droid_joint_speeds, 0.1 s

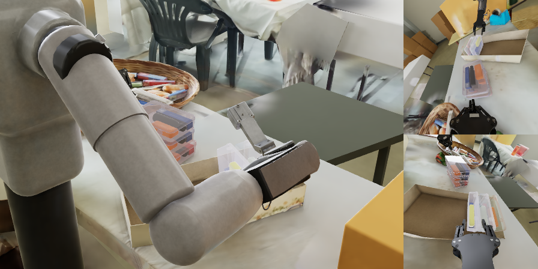R joints -1 58 -19 -95 17 -1 48, 405 -196 125, 36 71 -60, 93 -28 22, 50. L joints 18 56 -1 -101 -3 -13 -50, 393 258 149, 46 -64 -62, -87 -16 -47, 0. Camera -326 -899 818, 55 66 -51, 76 -64 0

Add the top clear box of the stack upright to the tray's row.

[0.05, -0.07, -0.04, -0.36, -0.02, 0.38, -0.10, 0.28, 0.20, -0.06, -0.09, -0.05, 0.13, -0.15, 0.19, 1.00]
